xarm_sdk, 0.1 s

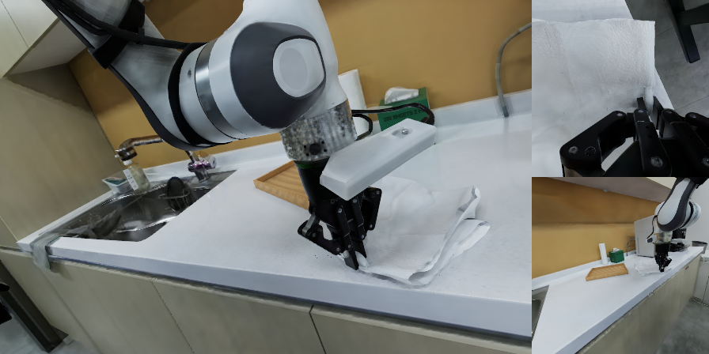R 481 -31 20, 0 0 -100, -88 47 0, 9. Camera 162 -199 294, 73 61 -31, 51 -79 -34
arm.set_servo_cartesian([481.3, -31.1, 20.1, 180.0, 0.1, -118.0])
arm.set_gripper_position(86)

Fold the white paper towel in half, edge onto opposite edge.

arm.set_servo_cartesian([489.9, -35.9, 49.2, 177.3, -0.1, -117.9])
arm.set_gripper_position(0)
